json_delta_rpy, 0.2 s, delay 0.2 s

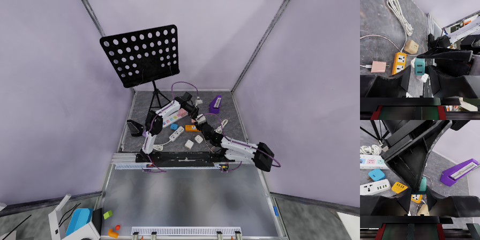R 261 -115 172, 92 29 -25, 35 -90 27, 41. L 276 -105 180, -34 -83 -45, -73 -8 68, 49. Camera -151 35 941, 48 0 -88, 0 -100 -1

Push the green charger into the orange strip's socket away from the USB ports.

{"right": {"grip": 0.31}, "left": {"position": {"x": 0.0, "y": -0.2, "z": -1.6}, "rotation": {"roll": 0.3, "pitch": 0.2, "yaw": 0.2}, "grip": 0.51}}
